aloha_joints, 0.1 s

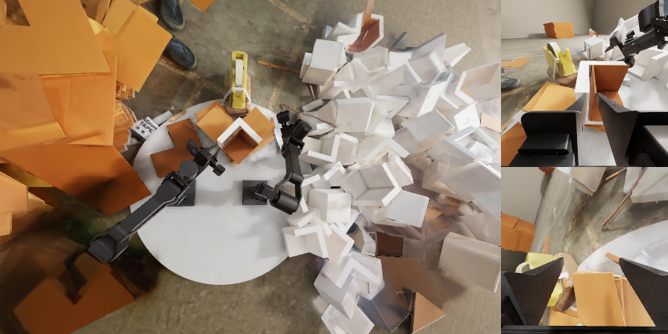R joints -26 87 40 10 -21 45, 387 -318 153, 83 0 -55, -48 -49 -73, 86. L joints -43 35 13 3 -3 -1, 211 15 202, 73 -61 -32, -64 -77 -1, 16. Camera 71 -11 867, 9 -19 -98, 1 -98 19
[-0.754, 0.606, 0.229, 0.052, -0.057, -0.009, 0.19, -0.447, 1.510, 0.698, 0.179, -0.374, 0.792, 1.00]

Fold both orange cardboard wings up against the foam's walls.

[-0.577, 0.579, 0.254, -0.048, 0.060, -0.170, 0.35, -0.448, 1.510, 0.713, 0.165, -0.372, 0.795, 1.00]
